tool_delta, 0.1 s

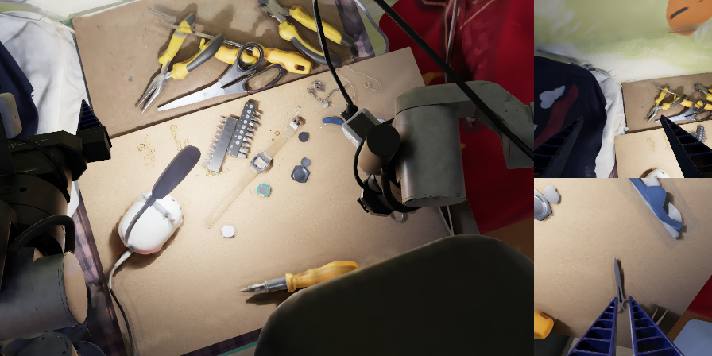R 186 1003 137, -1 100 1, 78 0 62, 16. L -269 796 202, -14 58 80, 99 0 17, 103. Camera 1033, 0 99 15, 100 0 0

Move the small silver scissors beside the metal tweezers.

R504497500500499497501
